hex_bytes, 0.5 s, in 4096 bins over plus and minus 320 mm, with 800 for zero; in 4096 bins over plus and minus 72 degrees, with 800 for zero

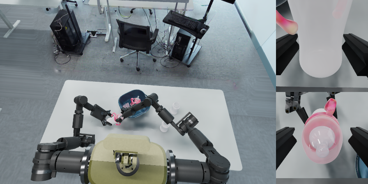R -145 1137 479, -63 78 2, 39 29 87, 75. L -215 1220 479, 62 77 -16, -14 -9 -99, 63. Camera 1289, 0 85 53, 100 -1 0

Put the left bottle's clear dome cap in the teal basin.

7FF7FB80A80480B7FEC6F7FD8017FF800800800B60
